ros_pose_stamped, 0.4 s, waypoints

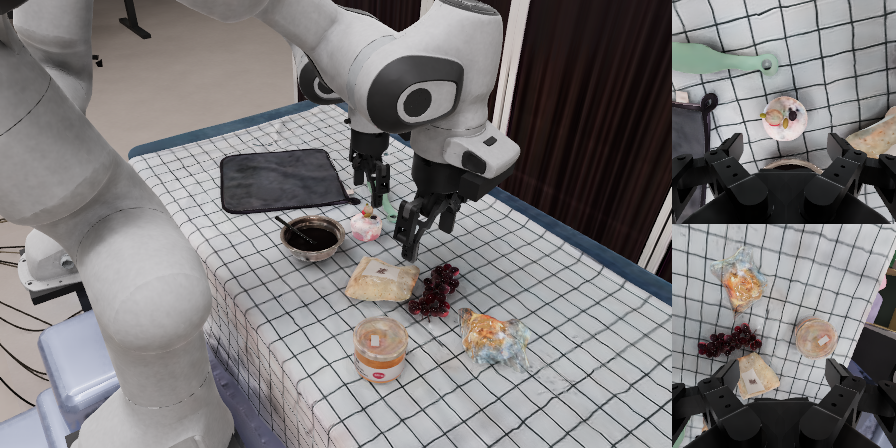R 386 -294 228, -1 5 -100, -97 -26 -1, 85. L 501 16 105, -1 1 -100, -19 -98 0, 85. Camera -56 -743 701, 43 69 -58, 84 -54 0
right_pose: {position: {x: 0.3856, y: -0.2945, z: 0.2282}, orientation: {x: -0.794, y: 0.608, z: 0.016, w: 0.016}}
right_gripper: {position: 0.0850}
left_pose: {position: {x: 0.5014, y: 0.0160, z: 0.1054}, orientation: {x: -0.995, y: 0.097, z: 0.005, w: 0.002}}
left_gripper: {position: 0.0848}

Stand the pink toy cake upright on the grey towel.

right_pose: {position: {x: 0.4760, y: -0.3559, z: 0.1321}, orientation: {x: -0.876, y: 0.480, z: 0.044, w: 0.019}}
left_pose: {position: {x: 0.5026, y: 0.0154, z: 0.0468}, orientation: {x: -1.000, y: 0.014, z: 0.000, w: 0.000}}
left_gripper: {position: 0.0846}
